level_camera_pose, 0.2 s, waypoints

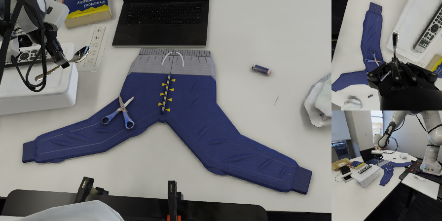R -374 651 580, 0 100 3, -46 -2 89, 9. Camera 850, -11 85 52, 99 13 0
R407663395500600503454498589009

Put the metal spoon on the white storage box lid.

R387664396500600500476500597000
